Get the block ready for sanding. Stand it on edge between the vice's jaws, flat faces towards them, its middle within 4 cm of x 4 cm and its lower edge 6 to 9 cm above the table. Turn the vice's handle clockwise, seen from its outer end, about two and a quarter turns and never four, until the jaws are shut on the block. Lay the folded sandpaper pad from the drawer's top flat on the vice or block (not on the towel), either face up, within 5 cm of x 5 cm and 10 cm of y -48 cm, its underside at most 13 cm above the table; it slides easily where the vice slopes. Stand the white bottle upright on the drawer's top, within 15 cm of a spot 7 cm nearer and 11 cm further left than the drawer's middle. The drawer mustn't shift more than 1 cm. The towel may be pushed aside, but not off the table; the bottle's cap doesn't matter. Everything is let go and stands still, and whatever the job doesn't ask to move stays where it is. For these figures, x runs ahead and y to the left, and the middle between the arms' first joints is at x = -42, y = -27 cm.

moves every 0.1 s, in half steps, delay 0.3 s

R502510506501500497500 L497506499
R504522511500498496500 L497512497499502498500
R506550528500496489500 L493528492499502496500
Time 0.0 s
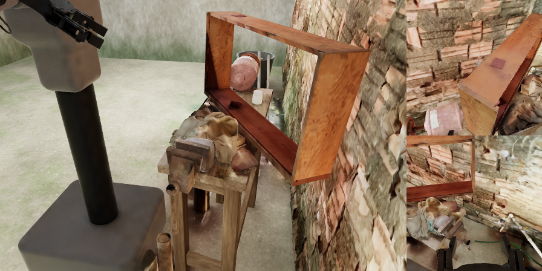C529 R459524373578559518520504402071e340525380 L497523581568560457446500416071e378517617

R511572541503496484500 L487542488498502494500
R512598555505496479500e446530554 L480562482497504493500
R515612563506494476500e446524556 L477574479497506491500e452538475
R517622575508492480500 L472588476495506491500e450544469
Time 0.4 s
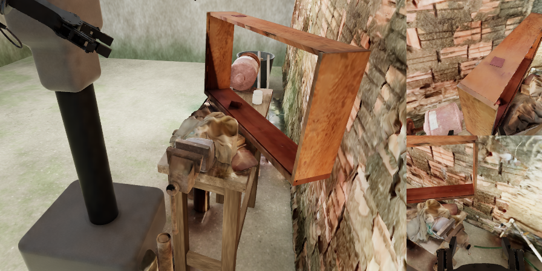C529 R461532377582553520522502403071e336529384 L496528580569557456445502416071e374519615

R526616580507492478500 L472588472494506489500
R537602593505490485500 L472594470494506489500
R545592598504490494500 L470596466494508489500
R559572606500486504500 L471592457492508490500
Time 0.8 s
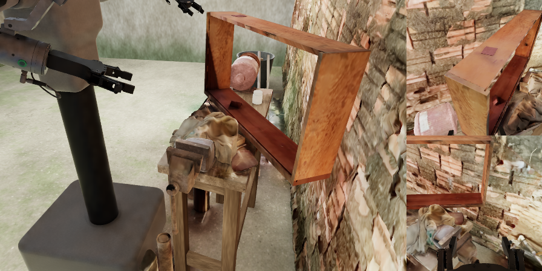C529 R467556393590535526528499404071e331534390 L491546575572549451441506419071e363524610

R564564609496484512500 L472588448492506490500e474530471
R571550610493484511500 L476578434496510489500e485532478
R574544611495484510500 L481562422499512485500
R577538610495484510500 L487548413501514487500
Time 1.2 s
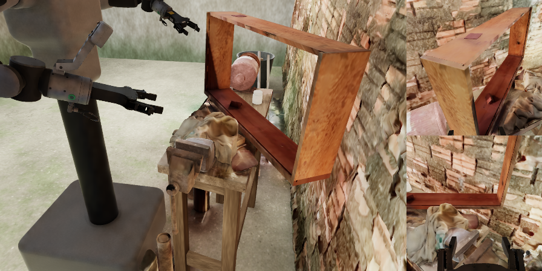C529 R479572413586539532535500406071e343535383 L486563567573541446438509422071e357528605

R581534604493484509500 L490542405503514486500
R598528609488484515500e635628541 L495528400503516486500
R613522620488482519500e663632565 L493520396502516489500
R621512625487482522500e691600576 L496516397503514486500
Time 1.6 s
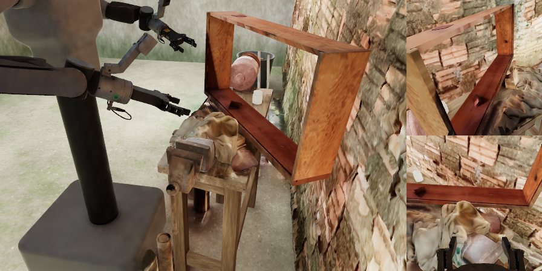C529 R491583431579549537543500410071e368541378 L484573550573534440433519429071e359533604

R623504618485482523500 L495516395503514486500
R614506605484484521500 L495516395503516486500
R607516592485486523500 L497514394503516486500
R586540575478490534500 L498514403502514489500
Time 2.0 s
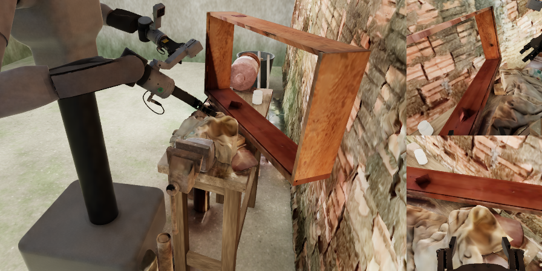C529 R508591450564566539552500414071e393554389 L484577533570530436429527435071e365537606

R571554553470496541500 L499514411502512489500
R549560533471498536500 L499510430503510490500
R531560520475500531500 L500508442502508493500
R515548505481500522500 L501504463500504496500
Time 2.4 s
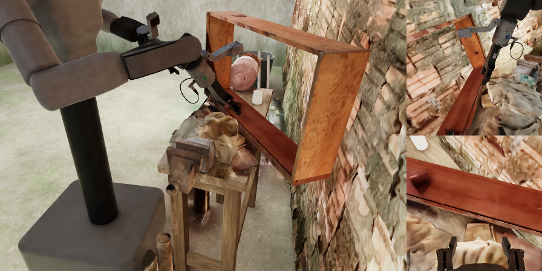C529 R524601464543585531557501418071e423551405 L483580513567526430426536443071e374545606

R508530504488500513500 L502502476501502497500
R506512500494500507500 L501502491
R503504501e510484503 L501500497
R504498500
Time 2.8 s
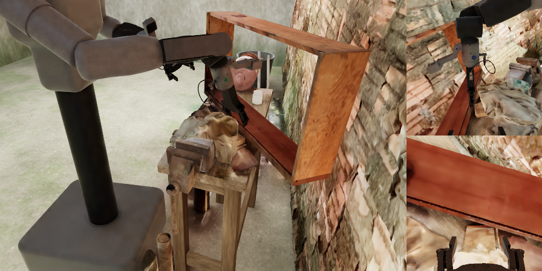C529 R528611467528594519557500418071e438542418 L483582505565525428425539446071e379550603

R504498494
R502498495
hold
hold
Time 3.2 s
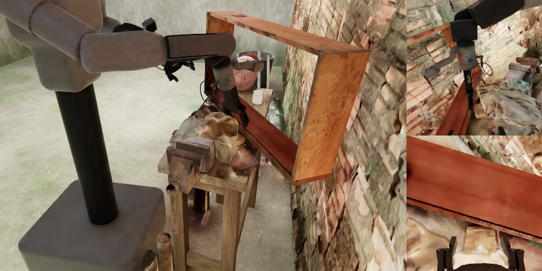C529 R528611467526595519558500418071e440540420 L483582505565525428425539447071e379551603

hold
R499506498499500503500
R499512496497500503500
R497520497495500508500
R495526498492500512500
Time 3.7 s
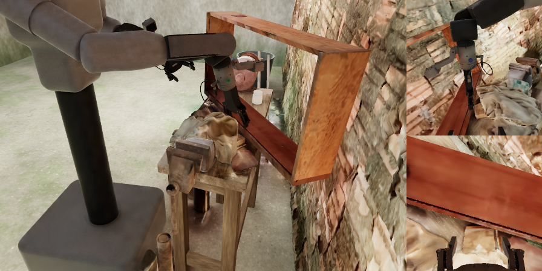C529 R528612467526595518557500418071e440539421 L483582505565525428425539447071e379551603

R499528498492500507500
R501528502
R499532503
R496536501
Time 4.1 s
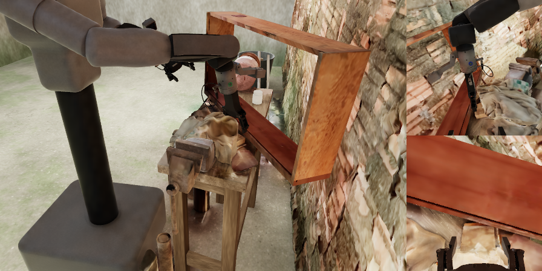C529 R528617466520597514557500418071e442538425 L483582505565525428425539447071e379551603

R497536503e502498512
R497536503e503498514
R500520496
R499510498
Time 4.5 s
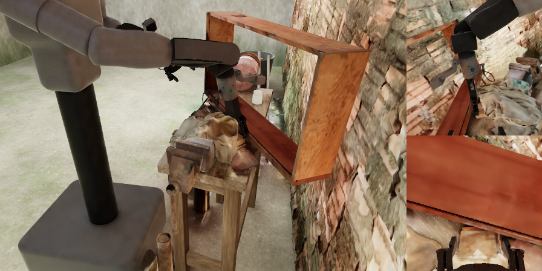C529 R527624466520597514557501418071e443538428 L483582505565525428425539447071e379551603

R499506503
R499506503
R499504503500500500475
R498502501500500500475
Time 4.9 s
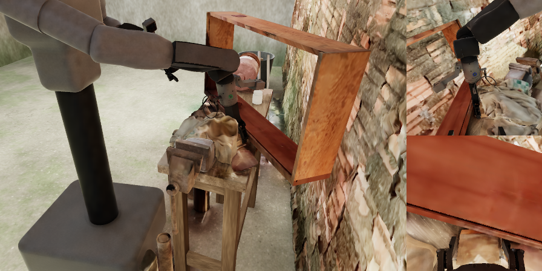C529 R528626466520597513557500418071e443538430 L483582505565525428425539447071e379551603

R498502501500500500483
R498502501500500500484
R498502501500500500484
R495500510
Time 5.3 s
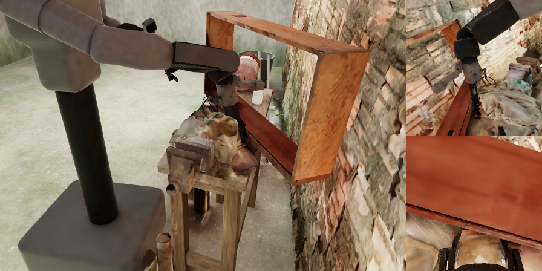C529 R528626466520597514557500418062e443538430 L483582505565525428425539447071e379551603

R490498519
R486490531
R487484533
R494468524e504486488
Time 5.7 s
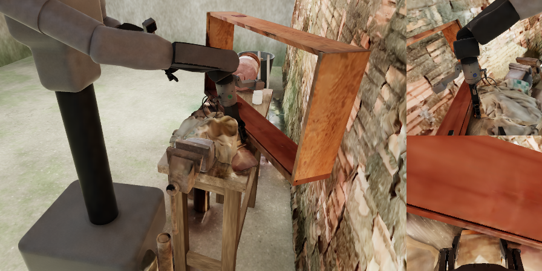C529 R527626467520597513557499418062e443539429 L483582505565525428425539447071e379551603

R499458515e506478483
R507446506
R502444516
R502438523507500491490
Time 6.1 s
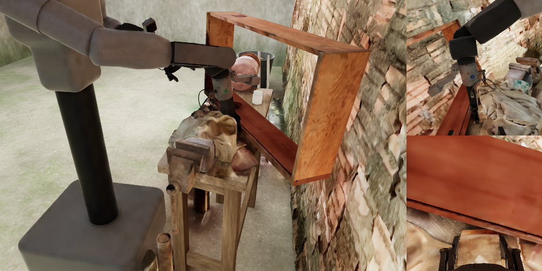C529 R524620472519597513557500418062e442538427 L483582505565525428425539447071e379551603

R503434525512500485490
R499440515516500479490e474514435
R501440508517498472490
R498458501516498479490
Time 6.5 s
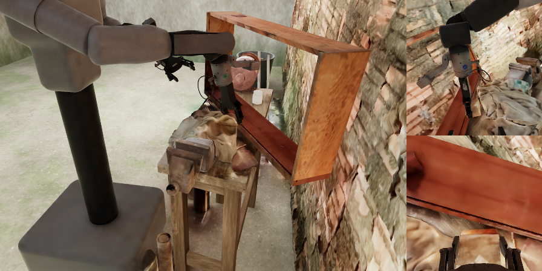C529 R525609476524595517556500417062e441538422 L483582505565525428425539447071e379551603

R496476501510500488490
R498488501504500494490
R499496503e501490491
Re504486494
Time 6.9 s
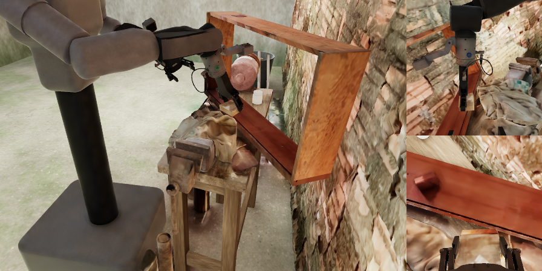C529 R525601477538589526557500418062e437540413 L483582505565525428425539447071e379551603

R505496496
R505494496
R504496499
hold
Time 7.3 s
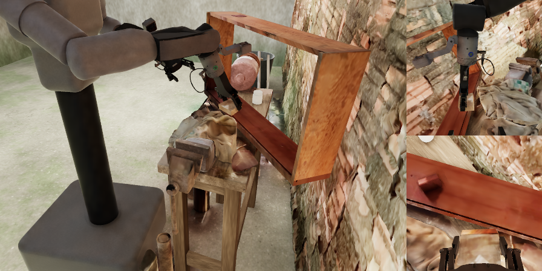C529 R524600478538588527557500418062e436540411 L483582505565525428425539447071e379551603

hold
hold
hold
hold
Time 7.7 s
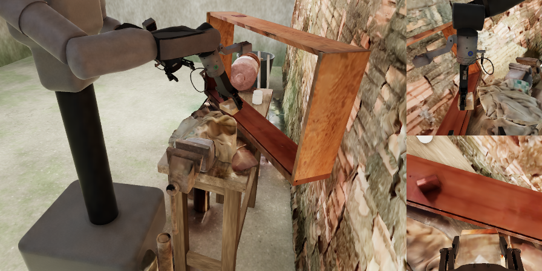C529 R525600477539588527557500418062e435540410 L483582505565525428425539447071e379552603

R497494497503500497490 L498500490499502496500
R494488496505500492490 L495500481499504492500
R488472490513500482490 L490500455497510482500
R480460486520498473490e449504425 L486498435497514475500
R462454467526496471490e422498401 L483500408496518467500
R446456452528494472490 L480498390495522459500
R422466435532490484490 L478500384495524459500
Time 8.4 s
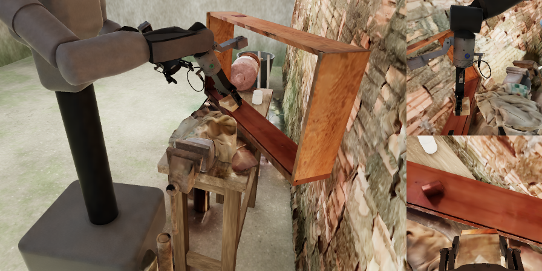C529 R523592476551577538558501419062e426541399 L481582494562514423429551452071e382558597

R402476421534486494490 L480500388495524459500
R402480409533488496490 L490498405495518470500
R403482410531488497490 L501498423496514478500
R416488423526488497490e395468460 L513494438498506488500
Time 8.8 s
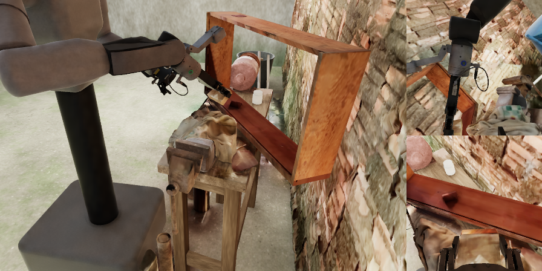C529 R509584467555560558565512425062e408538383 L477581474551497414439569461071e387567588

R430492432521492499490e418474475 L520494446
R452498456515496501490 L521492447
R468502471509498501490 L524492449
R485500488 L525492452
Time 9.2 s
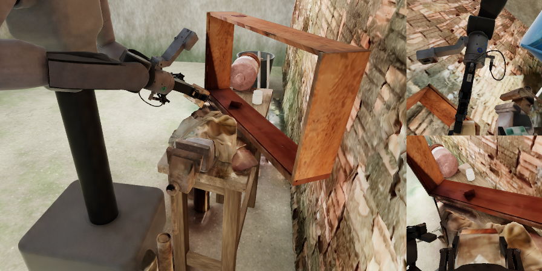C529 R493579453551544574572524435062e389531372 L478581461546491412443574463071e394574577

R495502493 L524494455
L515496471
L505498485
L500500496500502500465
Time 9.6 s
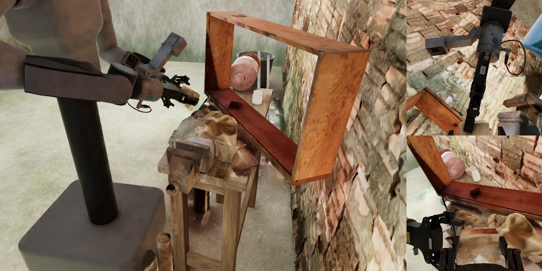C529 R489579449550542576573527437062e383529371 L483580451546491412443574463071e398577569

L499500498500502500465
L500500500500500500476
L497502499500500500487
L497502499500500500487
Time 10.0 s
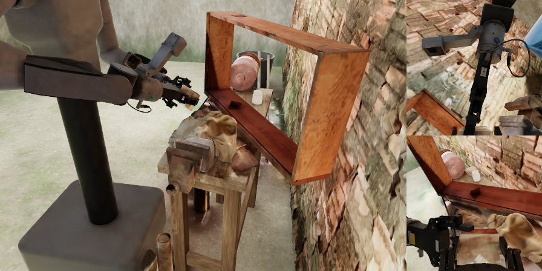C529 R489580449550542576573527437062e383529371 L484579449545491411443574463050e400578566

L498502501500500500487
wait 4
R500500500500500500514
R500500500500500500509
R500500500500500500508
L502496499
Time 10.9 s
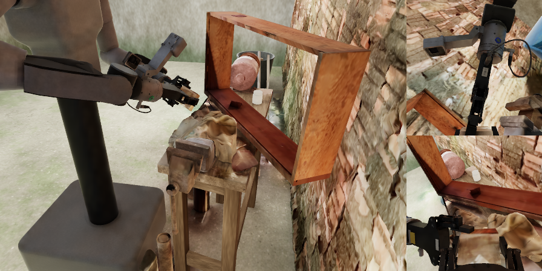C529 R488580449550542576573527437063e383529371 L484579449546491411444574463050e400578566

L502496499
hold
hold
R495494491
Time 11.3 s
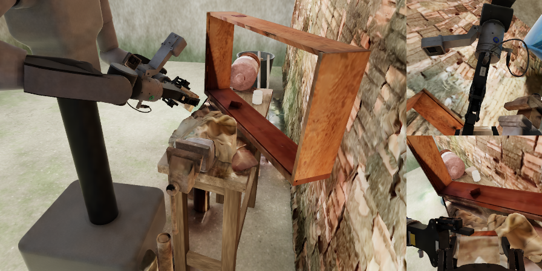C529 R489579449550542576573527437070e382528370 L484580449545491411443574464050e400578566

R489486481
R479472456
R471464438
R477484415493502494500 L500500496503500497490
R483508402488504492500 L498502490504498494490
R485528380486508490500 L492504479507496489490
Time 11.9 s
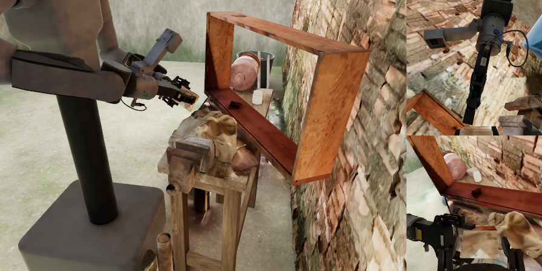C529 R484574440550541576574526438070e377522369 L484580449545491411444574464050e400578566

R484536365484508487500 L488508468512494485490
R486550360482510487500 L485512454516492479490
R490556363482510487500 L482512445518490474490
R496572374480504486460 L479514437521488471490
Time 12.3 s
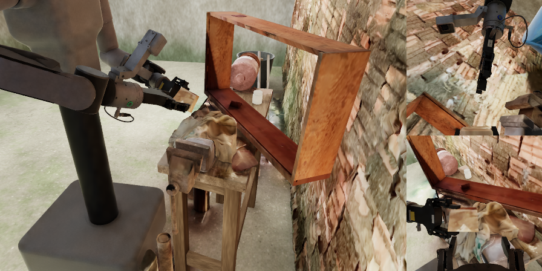C529 R482576420556542571573515434070e372517368 L483581446547493412451580467050e400579564

R504588383477500485460 L477514434522488468490
R514606405477496485460e533590513 L477514434522488468490
R521616420475494486461e543608524 L478514436522488468490
R527626441478496487473 L483518442520492473490e527500464
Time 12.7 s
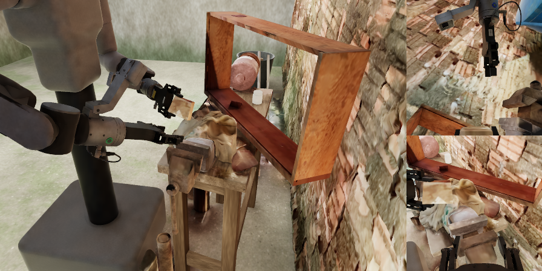C529 R482589394563544564572495431040e373521369 L480583434554495416473594477050e400580556

R533630458477496485489 L487520449518496479490e534498470
R537610490484496485500 L497528458516502481490
R532596518487498488500 L504532464514506486490
R525564521491498493500 L509528479512504491490
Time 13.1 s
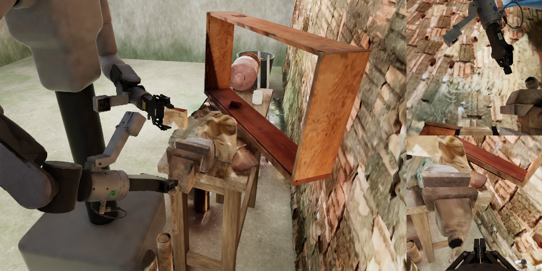C529 R486614380565549558574474438000e383538374 L477587423559496419494599491050e403580549

R514542516497498497500 L508518486508502493490
R508518504 L502510493e523496500
R501508504 L501506497e518496504
hold
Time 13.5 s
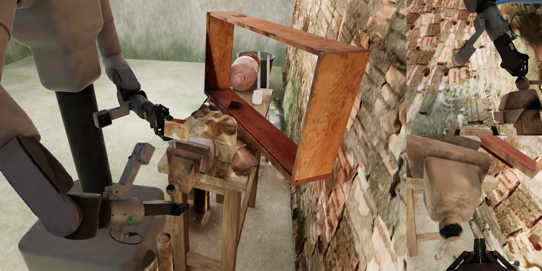C529 R491628383567548556573465442000e393549381 L478592418556498418501600498050e408580545

hold
hold
hold
R500502504 L501512502
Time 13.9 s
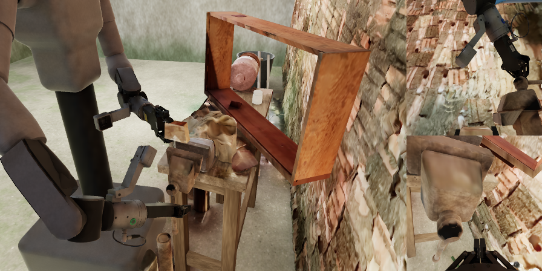C529 R491629384567548556574465442000e394550383 L478592417556498417502600499050e410579545

R501502508 L503522501498498501490
R502506516 L502536499
R503508520 L499542498
R501508519 L500544500e515496494
R500506513 L501540502e519496495
R488514509499498503500 L501532502
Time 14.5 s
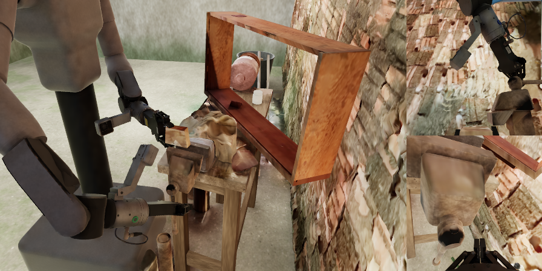C529 R492629386567548556573465442000e394550383 L478598418557497418502600498050e411579544

R480520510498498505500 L501530504
R463526514498496505500 L500514500
R449526519500494504500 L499504498
R431514526500492506500
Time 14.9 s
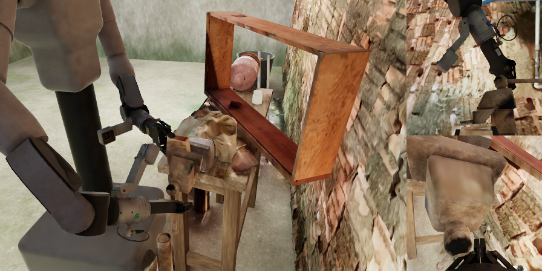C529 R491632389566550556574466443000e392550382 L479605418557497418502600498050e412579542

R422502536502492506500 Le517496504
R420478536504490505500 Le519496506
R423462535506490504500
R448438528508492499500e446450475
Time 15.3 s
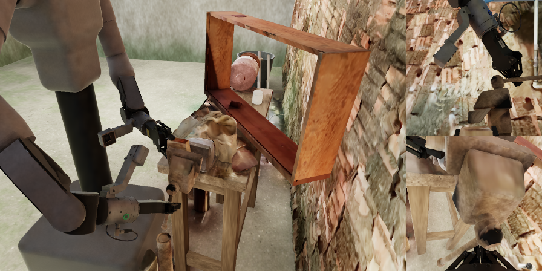C529 R479632393563551559577468445000e383545378 L479606418557498418501600498050e413579542

R468424518509494495500e456452480
R498418507508498493500
R519418499505500492500
R548426486505504490500
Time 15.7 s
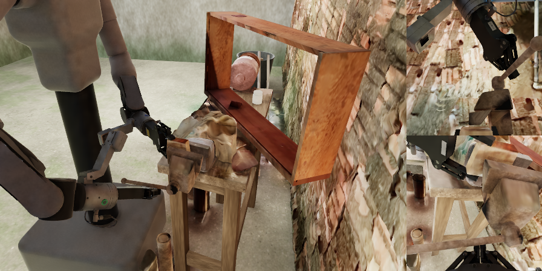C529 R470622397560549563579470447000e375537373 L479606418557498418502600498050e415578542

R566436477502506489500 Le517496504
R582462469500510489500 Le517496504
R588482467501512491500
R582510469498510494500
